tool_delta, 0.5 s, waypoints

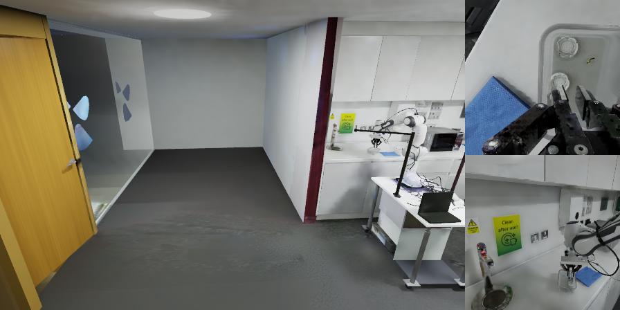R 1783 1051 2962, 6 100 -1, -65 5 76, 18. Camera 1141, 0 36 93, 100 0 0

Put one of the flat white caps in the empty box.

R539517507500505504501
